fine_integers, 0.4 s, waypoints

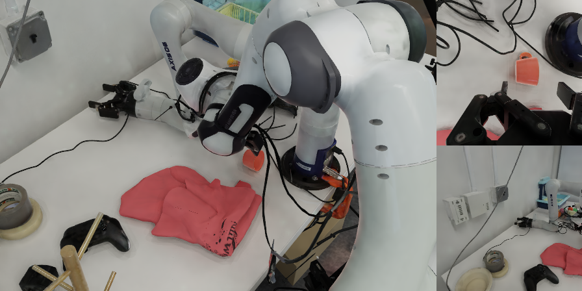R 569 -230 87, -5 -45 -89, -94 -27 19, 75. Camera -79 414 974, 55 -47 -69, -65 -76 0
56875,-23042,8708,22079,-15880,3203,7479

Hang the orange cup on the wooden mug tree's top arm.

56962,-24166,7621,22233,-15399,3125,7440
